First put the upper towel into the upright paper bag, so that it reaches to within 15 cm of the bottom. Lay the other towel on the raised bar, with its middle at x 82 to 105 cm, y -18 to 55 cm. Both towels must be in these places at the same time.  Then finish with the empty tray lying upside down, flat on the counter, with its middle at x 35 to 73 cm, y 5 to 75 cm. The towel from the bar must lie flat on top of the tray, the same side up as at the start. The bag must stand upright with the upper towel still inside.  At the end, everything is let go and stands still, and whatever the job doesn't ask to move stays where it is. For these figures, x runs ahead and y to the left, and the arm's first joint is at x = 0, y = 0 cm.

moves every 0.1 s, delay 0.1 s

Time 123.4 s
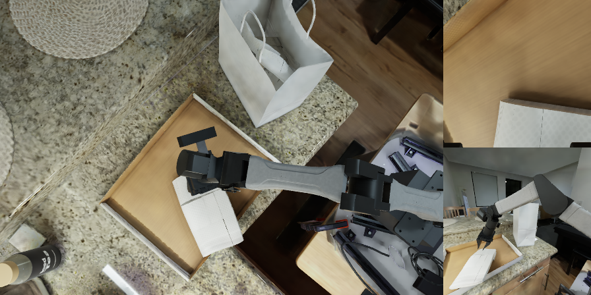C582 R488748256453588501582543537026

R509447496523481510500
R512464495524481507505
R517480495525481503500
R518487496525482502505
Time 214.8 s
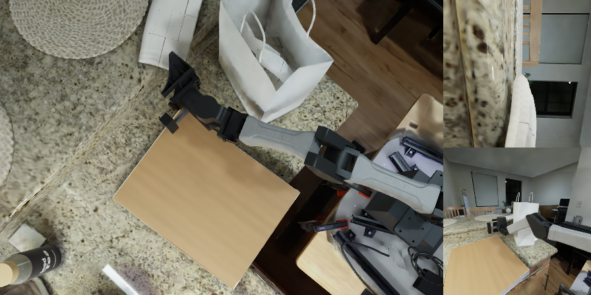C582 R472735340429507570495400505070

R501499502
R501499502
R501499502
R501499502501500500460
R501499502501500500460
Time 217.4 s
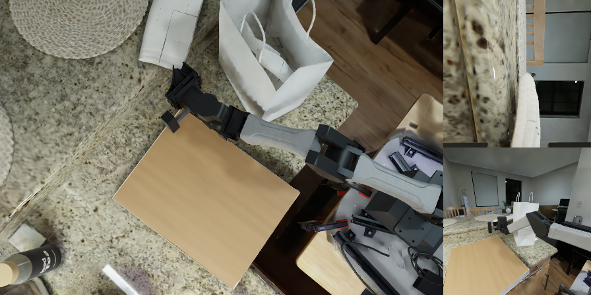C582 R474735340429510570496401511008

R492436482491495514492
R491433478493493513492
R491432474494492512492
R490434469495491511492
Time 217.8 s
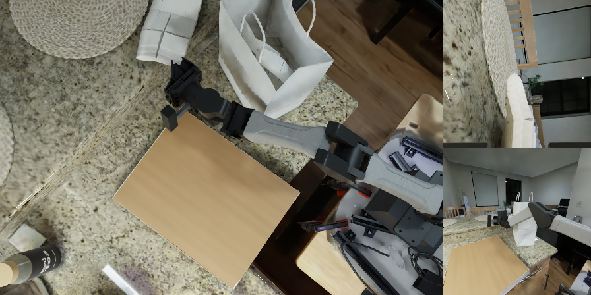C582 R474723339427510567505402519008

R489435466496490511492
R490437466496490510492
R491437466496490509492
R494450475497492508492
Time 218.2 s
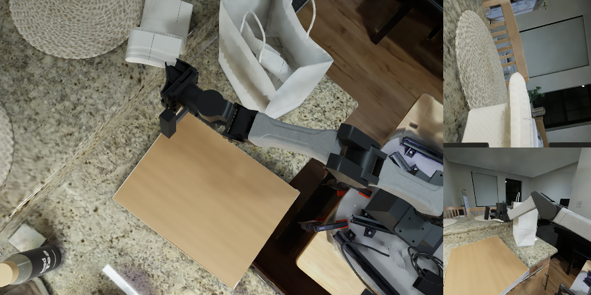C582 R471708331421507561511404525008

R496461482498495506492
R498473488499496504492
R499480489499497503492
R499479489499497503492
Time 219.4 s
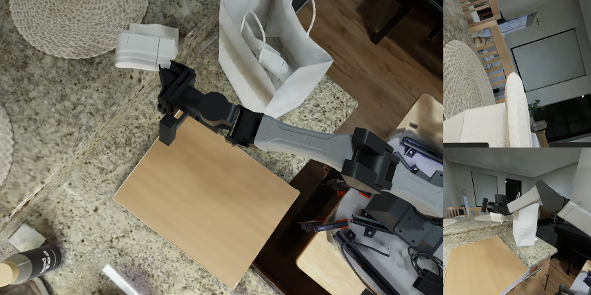C582 R470697325417502556515405527008

R501505502
R501505503
R501505502
R500505502
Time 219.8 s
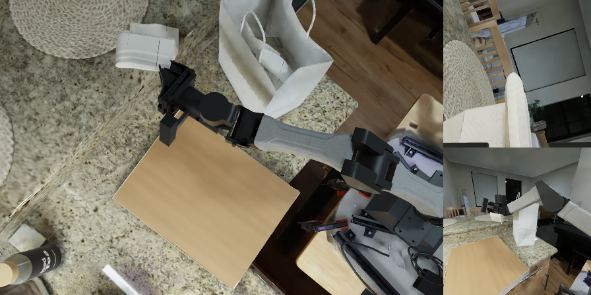C582 R470697325417502556516405527008

R500504502
R500504502
R499488494499498499492
R498472485499494500492
R498456480500491501492
R497435474501489504492
R498427467501487505492
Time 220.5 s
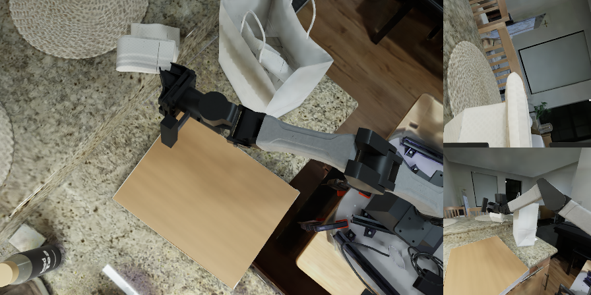C582 R470696324415506553511405529008

R499430462501485506492
R501446456501481504492
R503464452500479502492
R501481464500484500492
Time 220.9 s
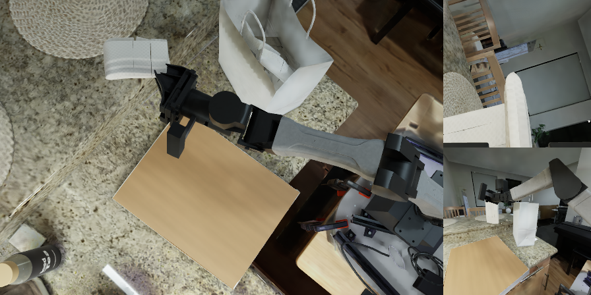C582 R471676312408502538511405530008

R503489462500483501492
R507491457500480501492
R507489462500482501492
R509487459501480503492
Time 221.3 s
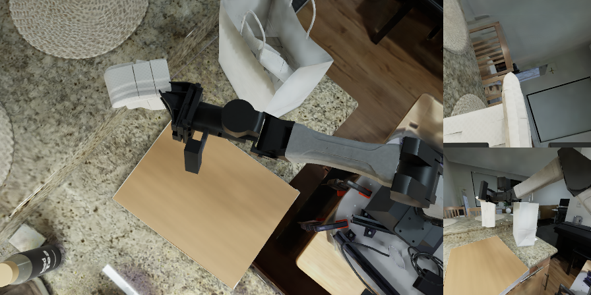C582 R472679303403505525504406533008

R513489456501478504492
R511492464501482502492
R510501468500482501492
R511506472500483502492
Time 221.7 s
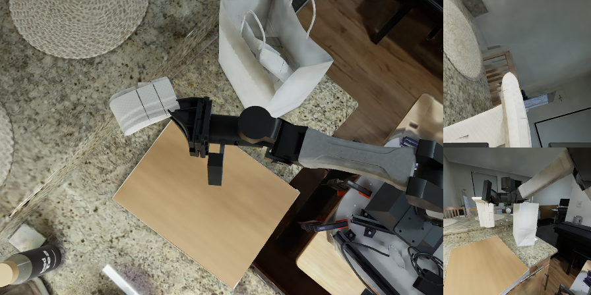C582 R476680293400503506500406533008

R513509473500483502492
R512508477500485501492
R511503483500488501492
R511497489501490502492
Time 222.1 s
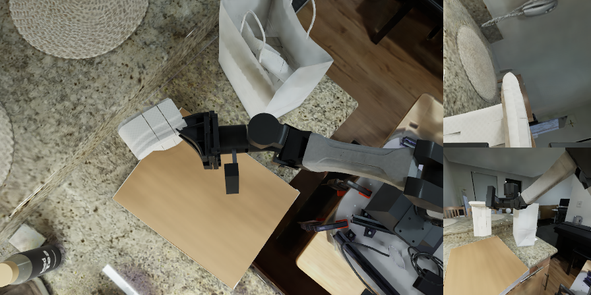C582 R479687285400504492494406534008

R510493493501492503492
R509491495501494503492
R508492495501495503492
R507493495501495502492
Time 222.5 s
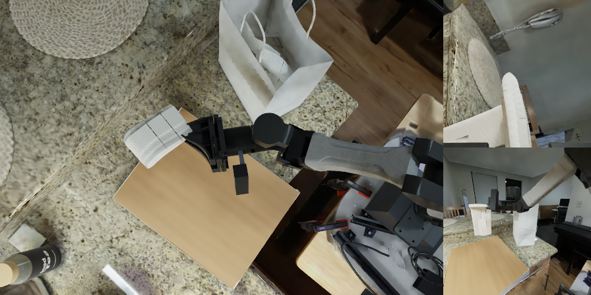C582 R481690282401503485492406534008

R507493496501495502492
R507492497501496503492
R506490499501497503492
R505489501
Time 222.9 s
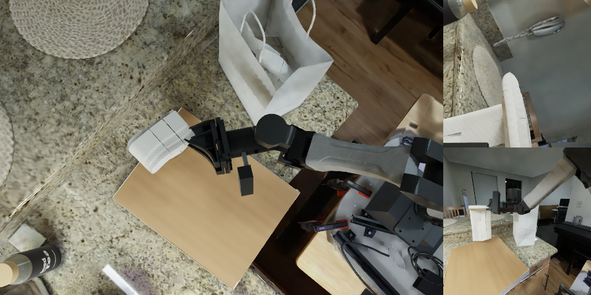C582 R482692281402503481491406533008

R504488502
R504487502
R503487502
R503487502
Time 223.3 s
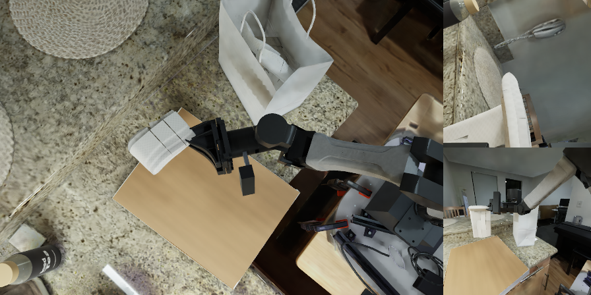C582 R482692280402502480491406533008

R503489502
R502492501
R501497501
hold
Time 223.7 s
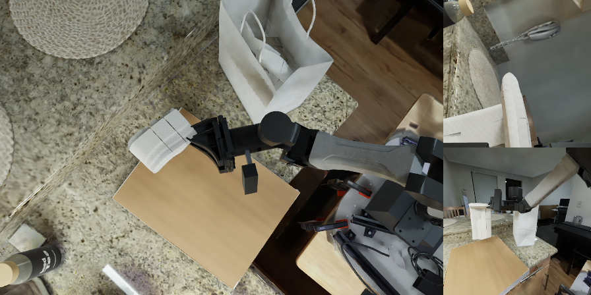C582 R483688281402501480493406533008

R500502500
R500502500
hold
hold
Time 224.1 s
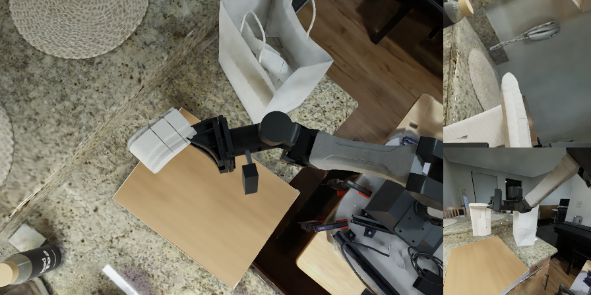C582 R483688281402501480493406533008

hold
hold
hold
hold
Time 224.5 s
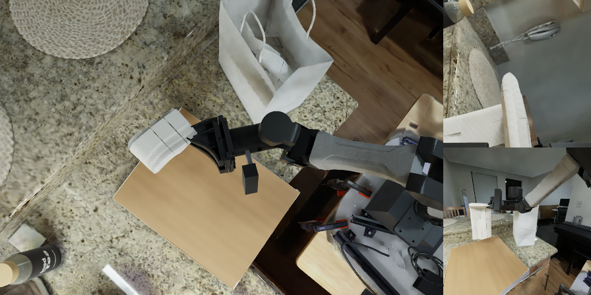C582 R483688281402501480493406533008

hold
hold
hold
hold
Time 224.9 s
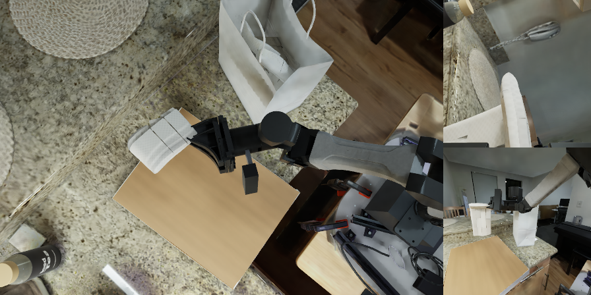C582 R483688281402501480493406533008

hold
hold
hold
hold
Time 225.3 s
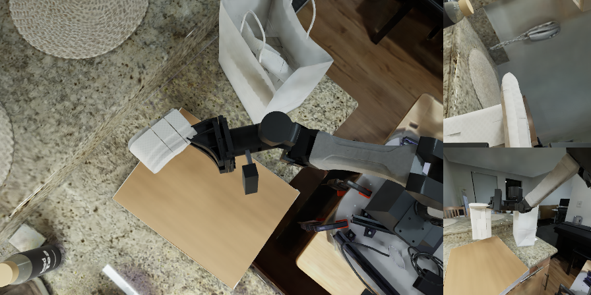C582 R483688281402501480493406533008

hold
hold
hold
hold
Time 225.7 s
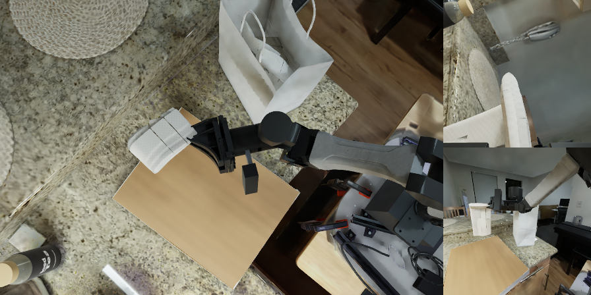C582 R483688281402501480493406533008

hold
hold
hold
hold
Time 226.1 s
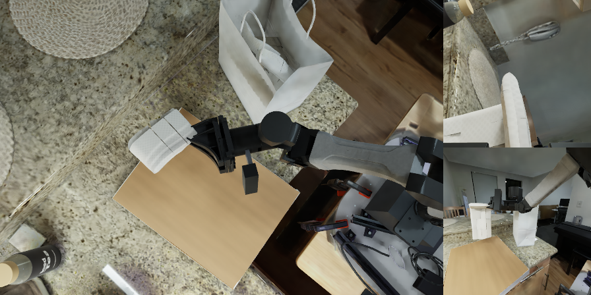C582 R483688281402501480493406533008

hold
hold
hold
hold
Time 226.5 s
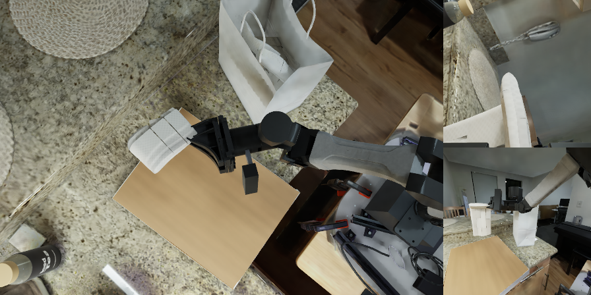C582 R483688281402501480493406533008

hold
hold
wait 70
R498511501
R496522501500500499492
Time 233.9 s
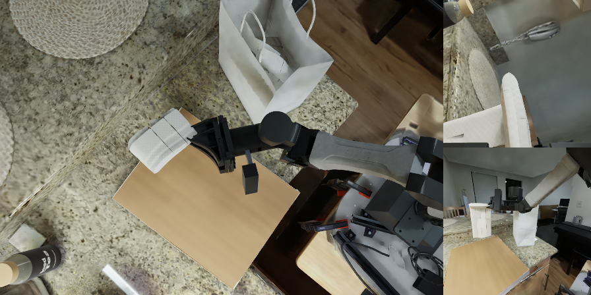C582 R483688281402500480493406532008

R497534500
R498545498499500495492
R506545490497499492492
R512538483496498492492
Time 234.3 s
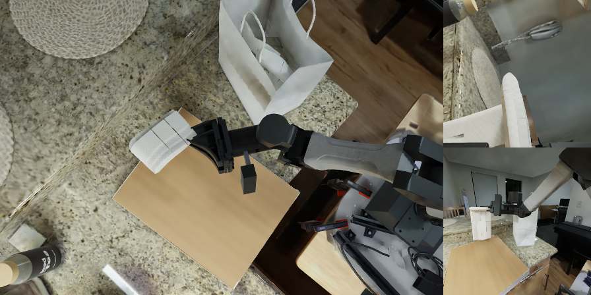C582 R483695281402501480492406533008

R518529476494498492492
R522525468492497490492
R516507474493498495492
R516494475492499496492
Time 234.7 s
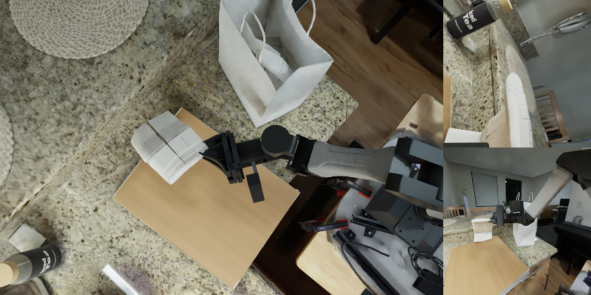C582 R489711274404513477479410538008

R519493475490499494492
R517495478491499494492
R518502475490499493492
R521508473488499490492
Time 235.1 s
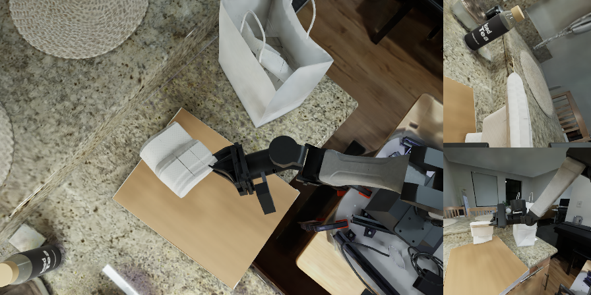C582 R495713267405518474471416546008

R519507476489499491492
R519506475490499491492
R520508474490499491492
R517506478492499492492
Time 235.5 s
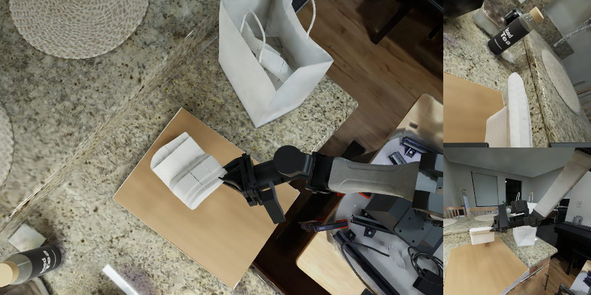C582 R503719259409528470460426553008

R517510477492500492492
R519513476493500491492
R517510479494500492492
R517513479497501493492
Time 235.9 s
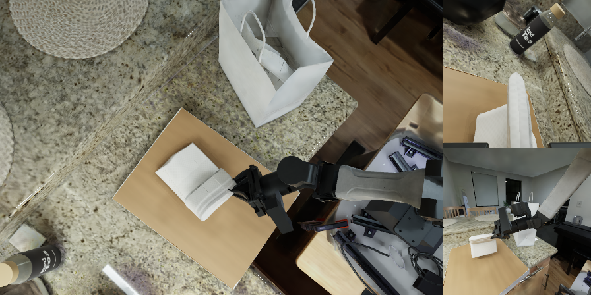C582 R509727252413536466451435558008

R518515479499501494492
R515512483500501495492
R516521483505501496492
R518528483511502497492
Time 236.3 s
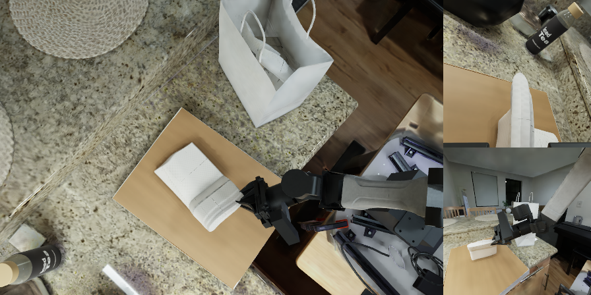C582 R512729247414538465448436556008

R518531484518502499492
R516532488523501501492
R513529494525501503492
R512526498526500504492
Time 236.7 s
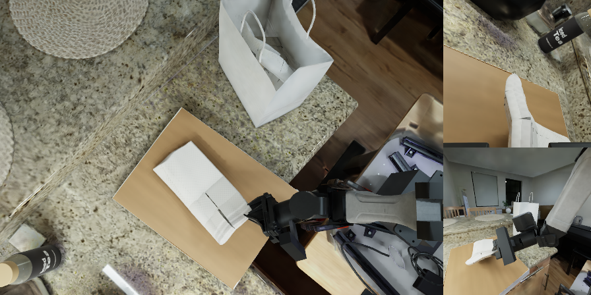C582 R517736239414541470449427545008

R510522501527499505492
R508520501528499506492
R508518501526499505492
R508517500524499504492
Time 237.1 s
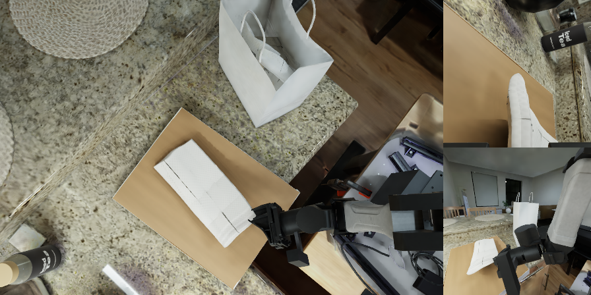C582 R520742237411540478456413521008

R507514501521499503492
R506513501519499503492
R506512500518499503492
R506513499518498503492
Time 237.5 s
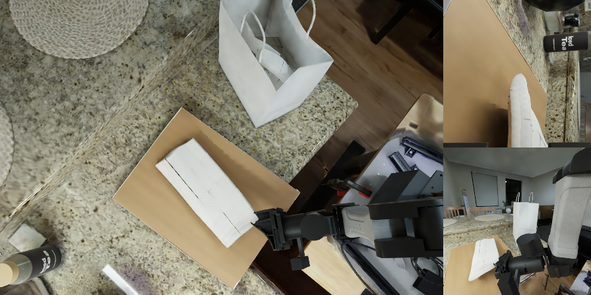C582 R521745236409538483461408504008

R506511499515498502492
R505509500510499500492
R503506500506500499492
R502504500504500500492
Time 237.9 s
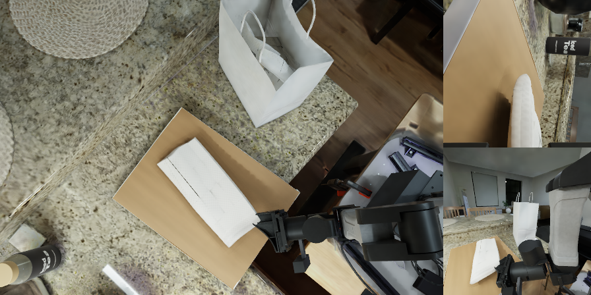C582 R522747236408537485463407494008

R502503500
R502504499
R502504499
R501503500
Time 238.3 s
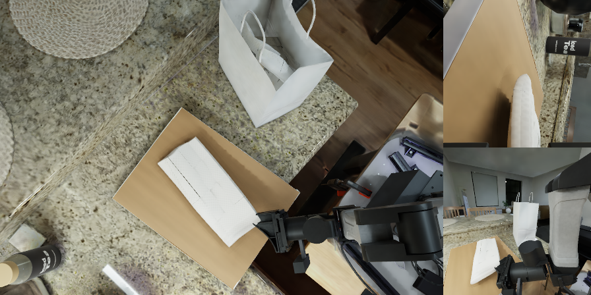C582 R522747236408537486463407492008

hold
hold
hold
hold
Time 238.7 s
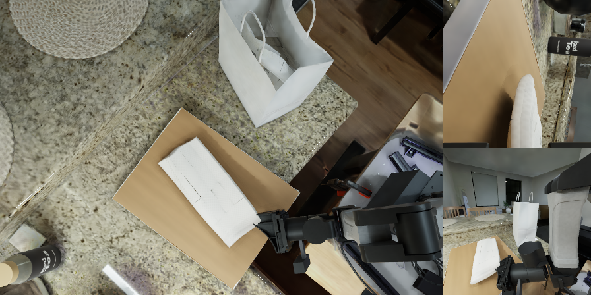C582 R523748236409538486463408491008

hold
R500500500500501500540
R500500500500501500540
R500500500500500500540
R500500499499500500522
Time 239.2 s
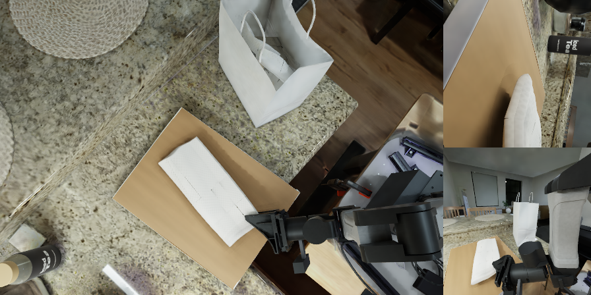C582 R523748236408538487463408491045

hold
hold
hold
hold
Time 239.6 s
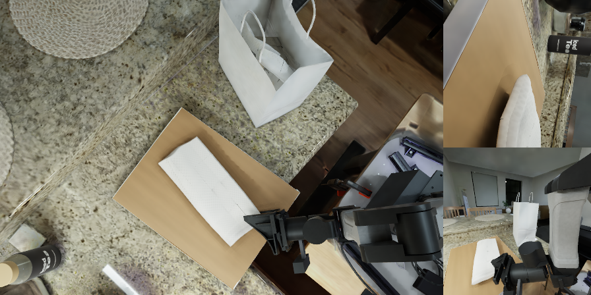C582 R523748236408538487463408491057

hold
R511499501500500497500
R522497503500500495500
R529490504501500495500
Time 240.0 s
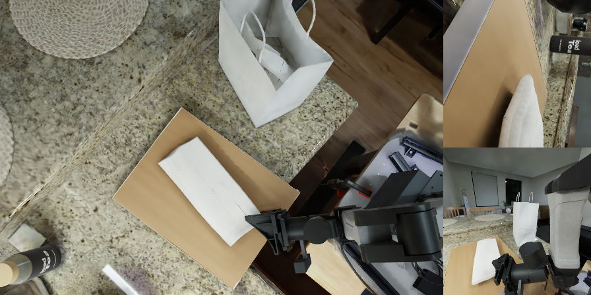C582 R525749236409540487461408491057

R527481504500500496500
R521468504
R516457503500500501500
R510443502
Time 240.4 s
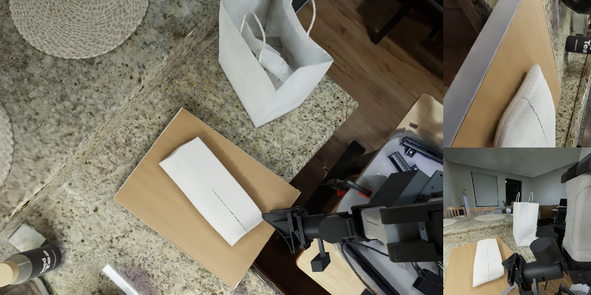C582 R536746238413549488452413490057

R507434502499500504500
R505427502499500505500
R504425501499500506500
R498444500499500507500
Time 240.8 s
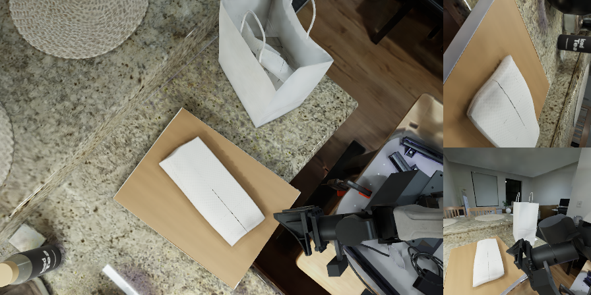C582 R542730239416552488449415489057

R490458499499500509500
R490477499499500506500
R494486500499500503500
R494486500499500503500
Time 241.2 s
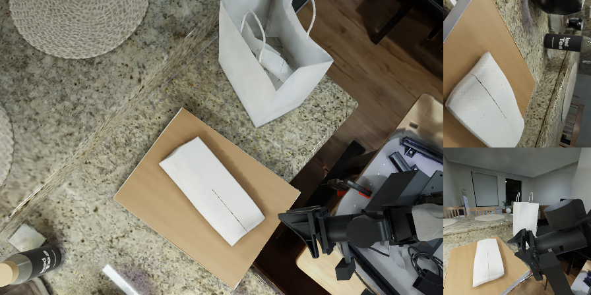C582 R541722239413548488453413490057

R494486500499500503500
R494485500499500504500
R495487500500500504500
R497493500
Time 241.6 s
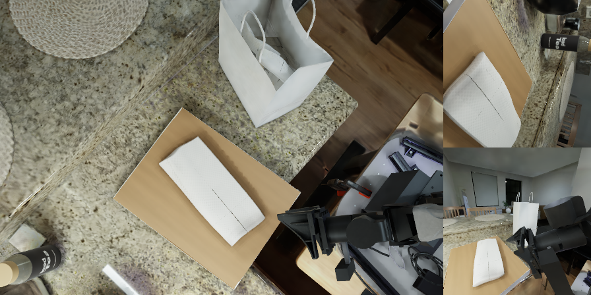C582 R540719239412546487455411490057

R499498500
hold
hold
hold
